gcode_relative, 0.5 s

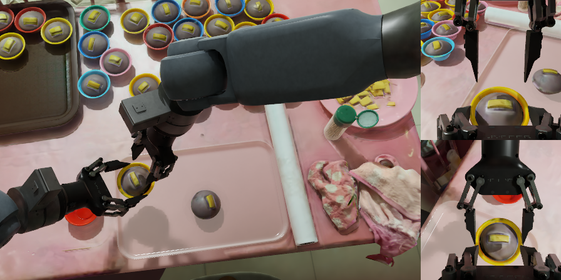R 359 152 131, -17 39 -90, 92 40 0, 54. L 352 171 84, 30 -68 -67, -91 -40 0, 74. Camera 121 47 915, 34 -4 -94, -11 -99 0

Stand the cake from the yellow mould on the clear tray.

T1 G91 G1 X-2.5 Y9.4 Z-24.7 A0.0 B0.0 C0.0 S53.7
T2 G91 G1 X0.0 Y0.0 Z0.0 A0.0 B0.0 C0.0 S71.1
